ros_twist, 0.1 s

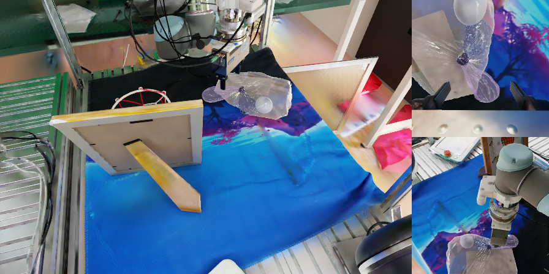R 327 137 106, 2 1 -100, 66 -75 1, 93. Camera 1030 -135 660, -64 17 -75, 28 96 -2

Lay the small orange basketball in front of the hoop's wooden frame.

twist: {linear: {x: 0.002, y: -0.133, z: 0.162}, angular: {x: 0.01, y: -0.05, z: -0.49}}
gripper: {position: 0.094}
